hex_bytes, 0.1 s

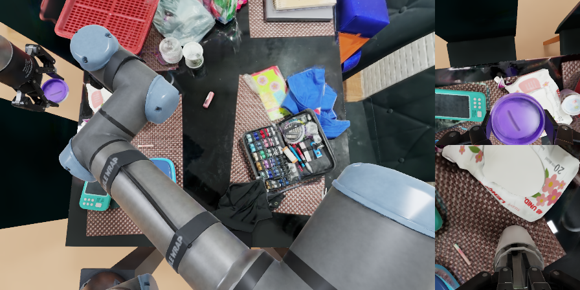R -207 670 226, 1 100 -1, 51 0 86, 15. L -406 554 229, 0 100 0, 9 0 100, 67. Camera 755, 0 99 17, 100 0 0

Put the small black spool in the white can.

8007F97BF800800800D40800800800800800800B2E
